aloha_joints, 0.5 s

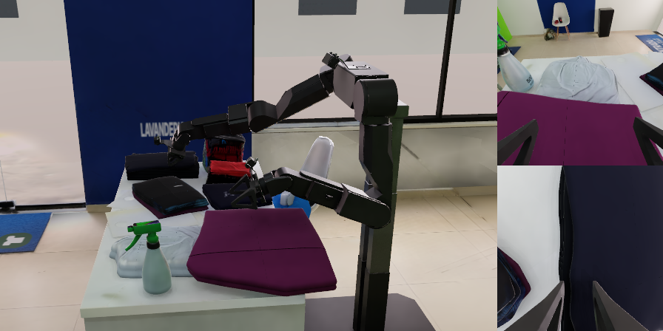R joints -58 17 22 -22 -5 3 53, 673 -395 82, 40 -33 -86, 1 -93 36, 29. L joints -1 -5 1 113 6 0 -42, 446 229 176, 94 -1 -34, -1 -100 0, 99. Camera 552 1788 853, -9 -94 -34, -100 10 0
[-0.017, -0.091, 0.022, 1.978, 0.097, -0.001, -0.737, 0.99, -1.014, 0.292, 0.381, -0.379, -0.092, 0.059, 0.930, 0.29]

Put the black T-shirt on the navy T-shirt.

[-0.021, -0.089, 0.020, 1.976, 0.094, -0.001, -0.731, 0.99, -0.929, 0.373, 0.377, -0.696, -0.145, 0.249, 1.114, 0.38]
